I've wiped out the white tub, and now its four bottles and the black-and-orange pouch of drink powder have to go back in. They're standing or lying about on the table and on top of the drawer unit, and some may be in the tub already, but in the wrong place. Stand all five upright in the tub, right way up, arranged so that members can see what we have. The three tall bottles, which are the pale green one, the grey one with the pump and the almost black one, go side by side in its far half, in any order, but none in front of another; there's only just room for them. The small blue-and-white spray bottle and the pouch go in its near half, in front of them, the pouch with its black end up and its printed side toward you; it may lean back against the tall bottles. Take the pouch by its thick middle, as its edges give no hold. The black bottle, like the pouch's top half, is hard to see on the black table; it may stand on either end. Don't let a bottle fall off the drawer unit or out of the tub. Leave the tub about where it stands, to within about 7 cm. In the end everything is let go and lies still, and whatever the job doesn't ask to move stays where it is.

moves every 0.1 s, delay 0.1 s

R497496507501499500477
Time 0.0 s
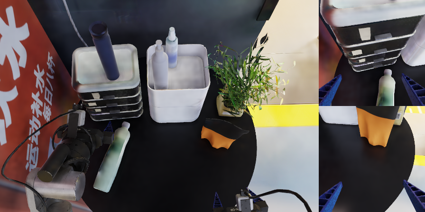C567 R565735272491560580599497513104e578669156 L452705326512559580599498487104e441700219

R493492514501499500477
R486483529503498501487
R480476540504497502500
R476470549505496502500
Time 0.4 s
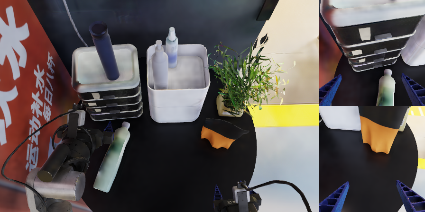C567 R562731280489559580599498515081e578675161 L452705326512559580599498487104e441700219

R474467553506496502500
R473465555506495502500e510536559
R472466554506495502500e513530565
R472465551506494502500
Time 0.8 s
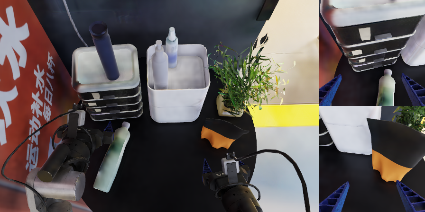C567 R551719301483552583598500520081e579690181 L452705326512559580599498487104e441700219

R471464548506494502500
R471460546508494503500
R469458543509493503500e509503558
R469456539509492503500e512497556
